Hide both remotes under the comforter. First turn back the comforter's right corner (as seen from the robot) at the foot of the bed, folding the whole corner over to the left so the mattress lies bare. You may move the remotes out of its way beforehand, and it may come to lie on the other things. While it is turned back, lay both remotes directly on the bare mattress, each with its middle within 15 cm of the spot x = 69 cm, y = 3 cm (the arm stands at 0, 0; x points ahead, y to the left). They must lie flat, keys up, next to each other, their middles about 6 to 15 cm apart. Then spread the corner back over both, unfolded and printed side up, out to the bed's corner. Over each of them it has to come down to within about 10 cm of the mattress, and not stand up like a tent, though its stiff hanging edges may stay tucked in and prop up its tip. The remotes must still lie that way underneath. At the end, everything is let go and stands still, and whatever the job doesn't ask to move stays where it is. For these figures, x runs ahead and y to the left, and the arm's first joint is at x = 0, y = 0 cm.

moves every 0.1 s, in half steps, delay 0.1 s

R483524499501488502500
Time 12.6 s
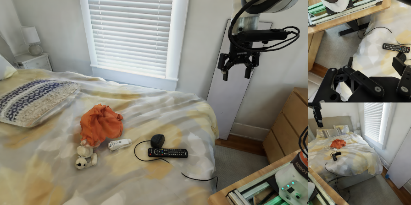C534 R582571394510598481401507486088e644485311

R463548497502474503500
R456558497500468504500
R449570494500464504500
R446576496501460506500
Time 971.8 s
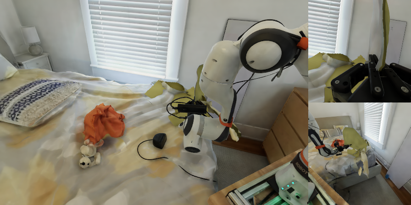C534 R567627456520480596597487477004e575526365

R561450473511468526496
R553454476510472524496
R543456478509476522496
R526462481507482519496
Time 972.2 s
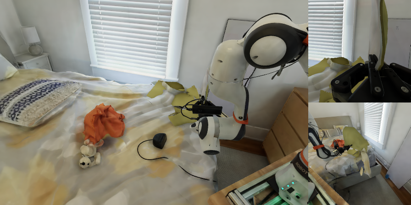C534 R576625454509477597599496490004e577523364

R521462485508486516496
R518464487508488516496
R520464487508488516496
R520464487508488516496
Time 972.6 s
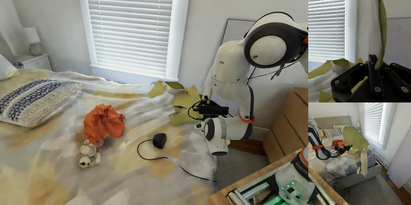C534 R580624453504476597600500496004e577523364

R520466487508488516496
R520466487508488516496
R519468488507490515496
R513470490506492513496
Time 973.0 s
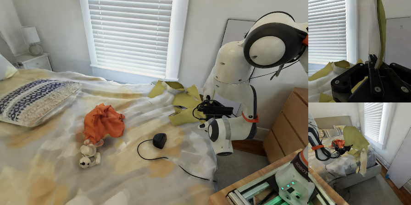C534 R582623452501474597600503500004e577523364

R508472490505494511496
R504472491505494511496
R504474491504496510496
R502474492504496510496
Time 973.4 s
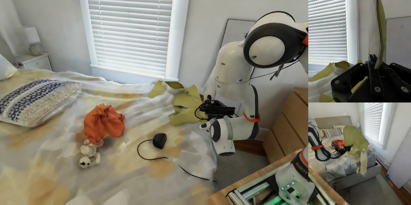C534 R583622452500474597600504501004e577523364

R501474490504496510496
R502476492504496510496
R500480493501498506496
R501488497
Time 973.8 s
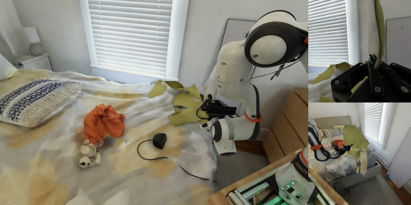C534 R584620451499472596600507503004e578522364

R500494500
hold
hold
R501506502
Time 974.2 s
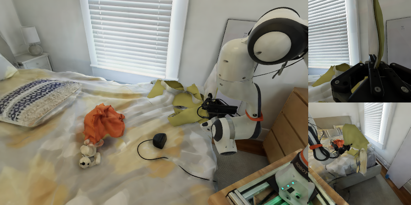C534 R583618451499472596600508504004e578520363

R501506502
R501506502
R501506502
R501506502
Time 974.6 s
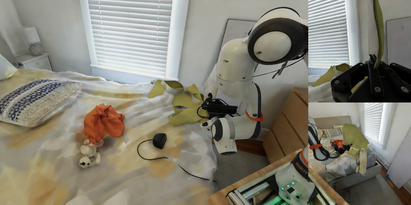C534 R583618451499472596600508504004e578520363

R501506502
R501506502
R519490507499496503495
R538472512498490508496
R553456517499486513496
R562442516498484515496
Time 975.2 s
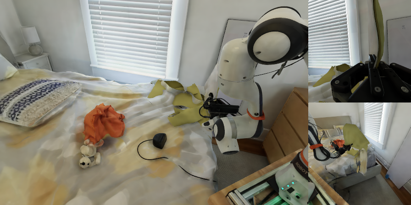C534 R586618452497472596599509506004e579519364

R562436516497484518496
R562434516498484520495
R562436520499484522495
R563438522500486523495
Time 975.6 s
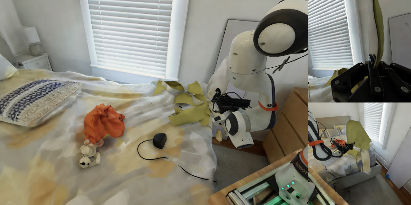C534 R595611455490474596598516514005e584514365

R565440525500486523495
R566442527503486524495
R567446529504486526495
R567448531504488526495
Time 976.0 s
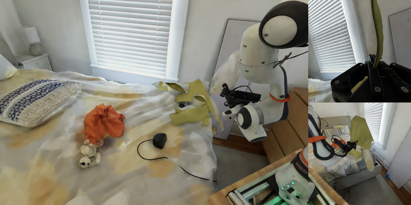C534 R605606459485474596594526521004e590509367

R566452534504488526495e504504510
R567454536507490526495e490514506
R564458538505490527495
R559466541505488527496
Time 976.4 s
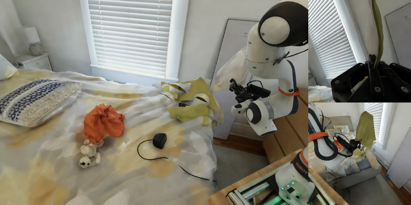C534 R617600464484473595589538525004e593509369

R557472547505488530496e467542516
R561472552504490533496e462550519
R559478557504490533496
R557482561501490532496
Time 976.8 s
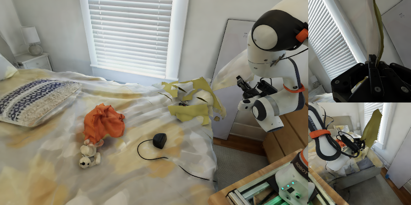C534 R627597469485471595581551528004e591512372

R555488562501492532496e466560528
R553488561503494531496e465562524
R542488556504494526496
R526488545506496517496
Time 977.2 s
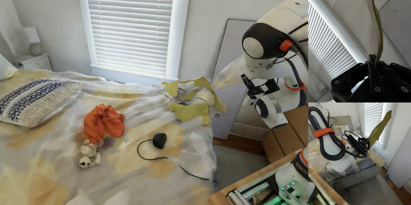C534 R636597474486472595572563530004e588517375

R521486541508498516496e458558505
R518484540508500516496e458558500
R515482540508500514496
R511482536507498512497
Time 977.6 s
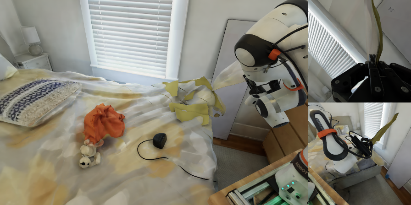C534 R641599477487472595566569529003e585523376

R508480535509498511497e464552494
R510478534509500511497e465550493
R508478535509500511497
R503478531509500511497
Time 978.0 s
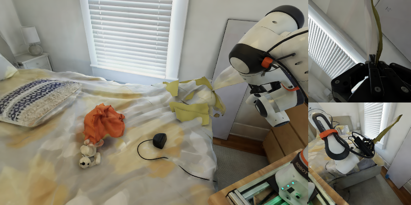C534 R643599479488472595563572529003e582528376

R499476529510500508497e475536494
R495474527510500505497e480530494
R493472523512500504497
R492472521512500504497
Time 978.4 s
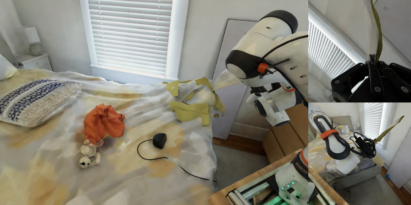C534 R645600480489473596561574528003e580531376

R492472521511500503497
R489476521509500504497
R489476521508500502497
R488476519508500502496
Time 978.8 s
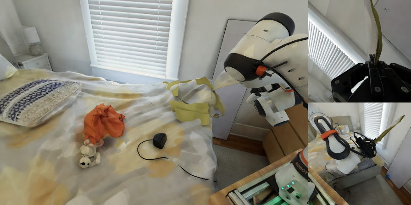C534 R645599480489472595561574529004e578533376

R488476519508500502496
R488478519508498502496
R488478519509498504497
R490478518508498502496
R487478517508498502496
R487478517508498502496
R487478517508498502496
R487478517508498502497
R487478517508498502496
R487478517508498502496
R487480517508498502496
R487480517508498502496
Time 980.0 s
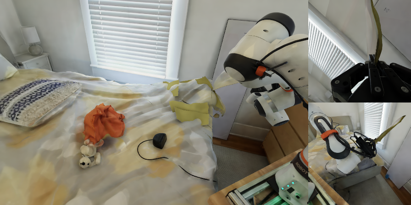C534 R645599481489472595561574529004e578533376

R489482516508498502496
R488482515508498502496
R488482515508498502496
R488482515507498500496
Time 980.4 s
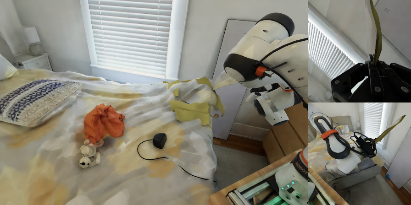C534 R645598481489471595561574529004e578533376

R488484515507498500496
R488484515507498500496
R488484515507498500496
R488484515507498500496
R487484513507498500496
R487484513507498500496
R487484513507498500496
R489484512507498500496
R489484512507498500496
R489484512507498500496
R489484512507498500496
R489484512506498501496
R489486512506498501496
R489486512506498501496
R489486512507498500496
R505494527501498509496
R525504543496496517496
R541514557492496524496e505538530
R551520567489494528496e507550538
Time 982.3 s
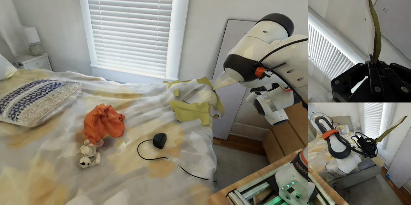C534 R647599483491472596557577528004e578534376

R553526570487494529496
R553530570486492527496
R552534571486492527496e514566545
R552536571486492527496e513572544
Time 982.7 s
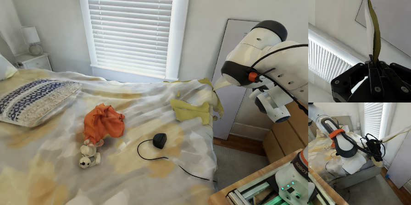C534 R655604489493479597544587522004e579540381

R545542568490494525496
R541550566492494524496
R538556564493494523496e517586539
R536562562493494523496e519590538
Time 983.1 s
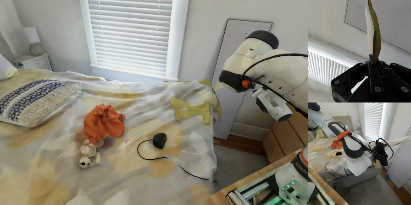C534 R662612495494486599532594516004e581549386

R533564560493496523495
R530566559495496522495
R526562557497496521495e530572533
R523554552498496520495e531562530
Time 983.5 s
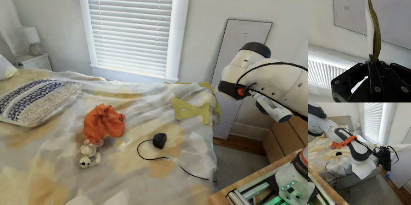C534 R667623499494492599521597509004e583559390

R519542549500498519495
R510524543503498512495
R507516541505498511495
R506510539506500510495e520522516
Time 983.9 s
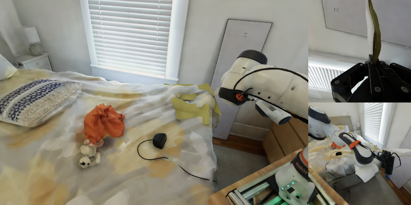C534 R670631502493496600514599505004e585566392

R504506537506500510495e518520514
R503506538506500510495
R503504538506500510495
R504502537506500510495
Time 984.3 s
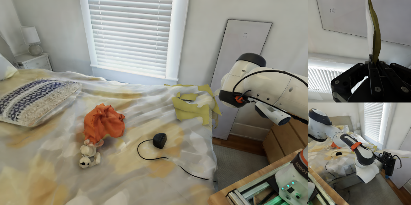C534 R671635503493498600511599502004e586569393

R503502538506500510495
R502498537508500509495
R501494535509500506495
R500490533509500506495
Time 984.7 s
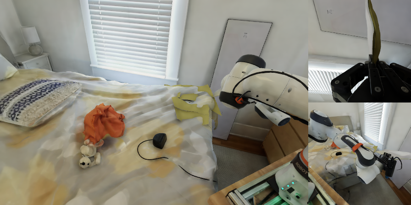C534 R672637504493499600508600501004e587570393

R498486534510500505495
R497484533509500504495
R497484533509500504495
R497482533509500504495
R497482533509500504495
R497482533509500504495
R497482533509500504495
R497482533509500504495
R497482533509500504495
R497482533509500504495
R497482533509500504495
R500502531506500510495
R504522528505498516495
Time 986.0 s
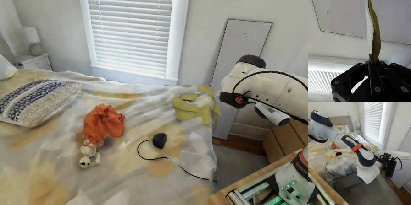C534 R672638504493499600507600501004e588571394

R504542526503498520495
R505554523502498522495
R504560521499498522495
R502564522499496522495
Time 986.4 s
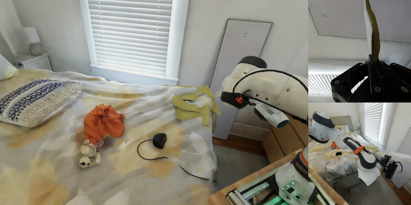C534 R674643505494500600500600500005e591572396

R501566521499496522495
R499570522499496522495
R496552519501496516495e545506526
R494550520500496514496e542504526
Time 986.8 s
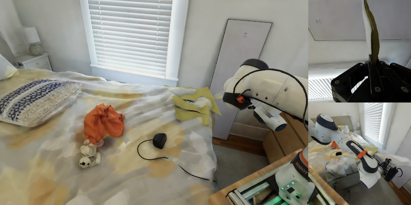C534 R676652506494502600491600498004e595576399

R491546520499496513496
R489544521499496513496
R487534520499496510496
R486532518499496510497
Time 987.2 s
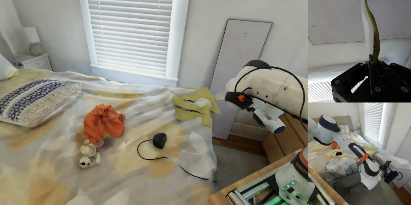C534 R677658506494502600485599497003e599577401

R483530518498496508497
R482532516498496508497
R482534516498496508497
R482536516498496508497
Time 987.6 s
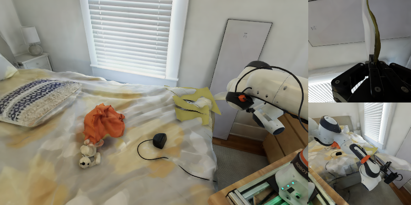C534 R678660507495502600482598497003e601578402

R480536517496496509497e527498514
R479532515497496507497e525494513
R478526514496496505497
R477520512498496504497
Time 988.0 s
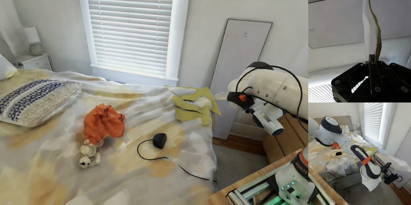C534 R678663508494503600480598496002e603579402

R478516509
R480516506
R483516503
R483516503
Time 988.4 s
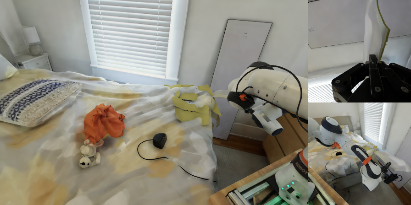C534 R677663508494503600479598496002e603579403

R483516503
R485516502
R485516502
R485516502
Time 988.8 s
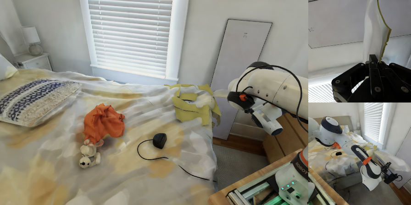C534 R677663509494503600479598496001e603579403

R487516501
R487516501
R487516501
R487516501
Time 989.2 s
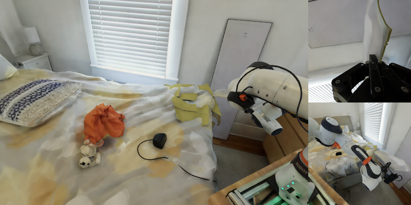C534 R677663509494503600479598496001e603579403

R487516501
R488516500
R488516500
R488516500
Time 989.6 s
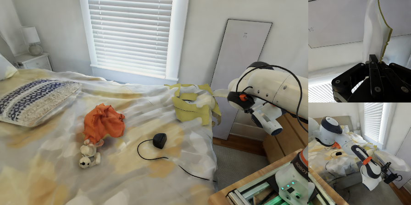C534 R677663509493502600479598496001e603579403

R488516500
R488516500
R488516500
R490516499
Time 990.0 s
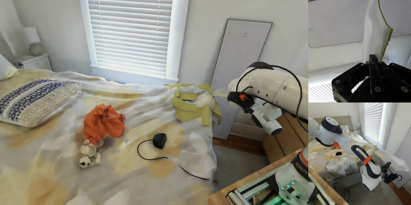C534 R677663509493502600479598496001e603579403

R490516499
R490516499
R491516501
R491516501
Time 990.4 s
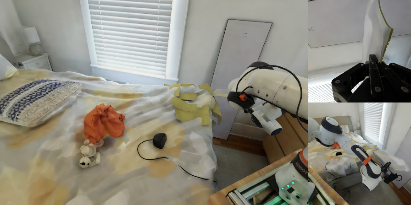C534 R676663509493502600479598496002e603579403

R491514501
R491514501
R493516500
R492516498
R492516498
R492516498
R493514500
R493514500
R493514500
R493514500
R494514499
R493514497
R493516497496498500540
R493516497496498500540
R495516496496498500540
R508512490497502499540
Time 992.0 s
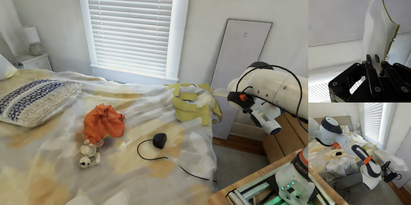C534 R674664510491503600478598495020e604579403

R519510486497506499532
R521508485499506498522
R518504487499504498512
R511500491
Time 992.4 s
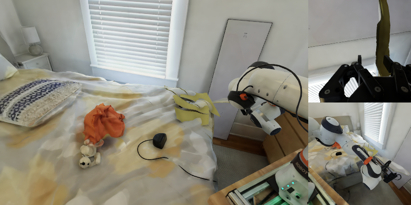C534 R675666510491504600478597494056e604579403

R501496494
R496496498
R494496499
R496498498
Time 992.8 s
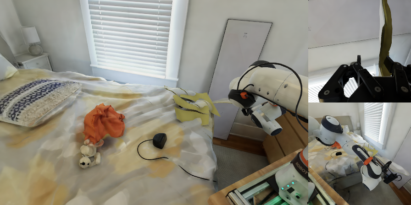C534 R676665509493504600478597494057e605578404

hold
hold
hold
R493518500
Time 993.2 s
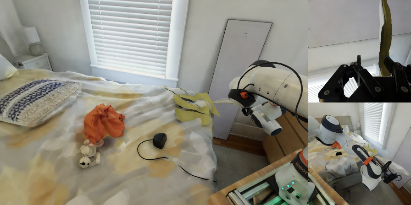C534 R676665509493504600478597495057e605577404

R488534500
R486548500500500500507
R486556504502500499507
R491560508502500499508
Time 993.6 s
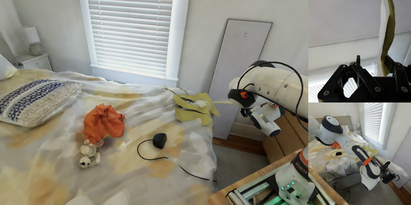C534 R673668508492505600478597493062e605578404

R498564508
R504564500504502500505
R508564490
R511554469
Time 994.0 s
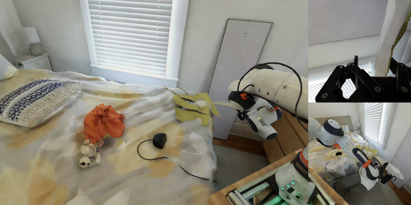C534 R670676507491506599479597492069e606581403

R514544451
R519532441
R521522440e499520494
R522514444e500514496
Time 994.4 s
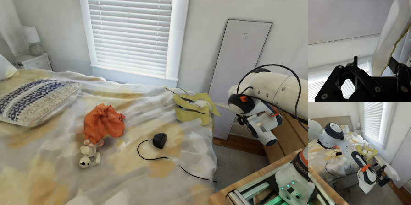C534 R670682501491505599478597493070e607585403

R519506462
R519502469
R519502474503506501500
R519502474503506501500
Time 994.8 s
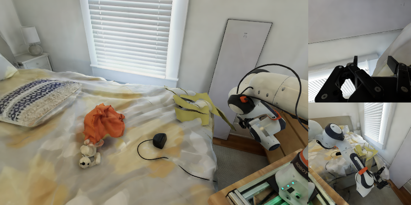C534 R670683495490505599479597493070e606586402

R519500474503506501500
R518498477504506500500
R518498477504504500500
R518498477504504500500
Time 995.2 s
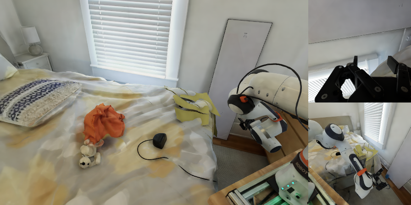C534 R670684492490505599478597493070e606586402

R517498482
R518498487
R516498492
R516498495
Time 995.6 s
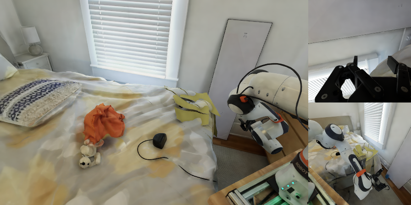C534 R670684490490505599478597493070e606586402

R516498495
R516498495
R514500496
R510504496
